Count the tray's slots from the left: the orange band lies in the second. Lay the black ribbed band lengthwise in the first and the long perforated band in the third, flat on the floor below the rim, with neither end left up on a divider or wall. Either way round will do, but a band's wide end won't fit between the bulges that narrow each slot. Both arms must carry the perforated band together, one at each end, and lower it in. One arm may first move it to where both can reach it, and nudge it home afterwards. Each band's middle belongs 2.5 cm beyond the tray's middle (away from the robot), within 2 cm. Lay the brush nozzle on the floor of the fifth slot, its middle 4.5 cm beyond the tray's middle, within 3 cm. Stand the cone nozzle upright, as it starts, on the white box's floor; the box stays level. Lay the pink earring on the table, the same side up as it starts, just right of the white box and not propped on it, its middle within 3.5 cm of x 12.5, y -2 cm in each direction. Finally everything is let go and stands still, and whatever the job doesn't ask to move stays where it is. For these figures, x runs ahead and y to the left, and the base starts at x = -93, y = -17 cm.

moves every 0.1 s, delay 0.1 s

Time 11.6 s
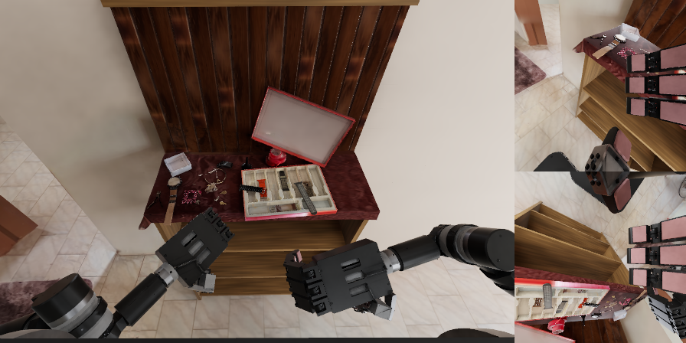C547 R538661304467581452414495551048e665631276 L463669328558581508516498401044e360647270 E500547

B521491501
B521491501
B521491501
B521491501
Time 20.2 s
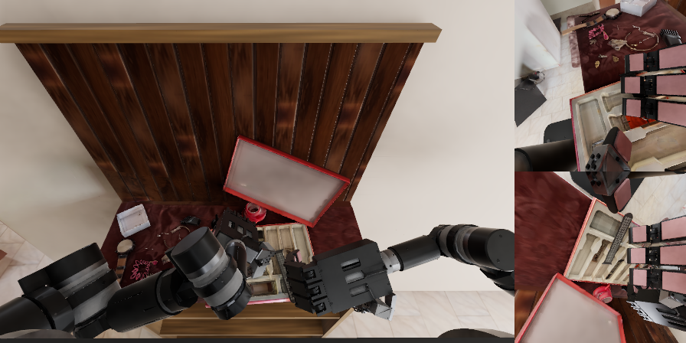C547 R539659303467581452414495551048e667629276 L483671321545589502570466437039e419636284 E500547

L486497509512517496500e453507515
L482499511514519497500
L481502511514520497500
L481503512514520496500
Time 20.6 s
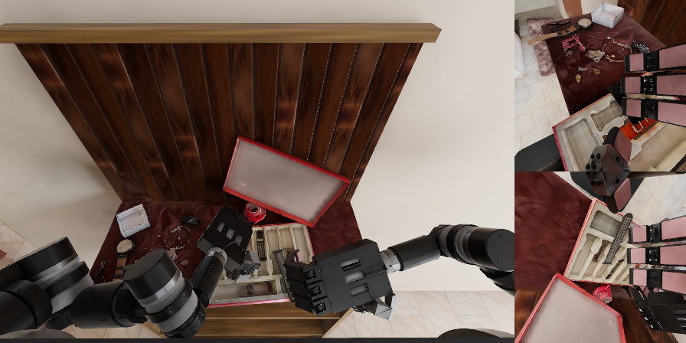C547 R539659303467581452414495551048e667629276 L477670326552585506546478414039e398638287 E500547

L480503512514520497500e427507488
L482503510513517498500e435507480
L483504508510514497500
L488503506507510498500
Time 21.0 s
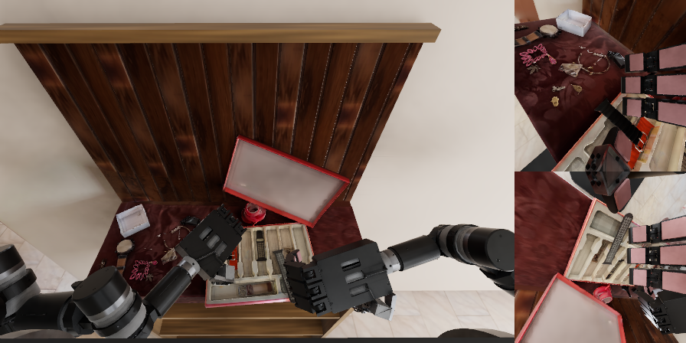C547 R539659303467581452414495551048e667629276 L471671330558581507520493402039e373640283 E500547

L491502505505506500500e474505480
L496501502502503500500e488508481
L497502500
hold
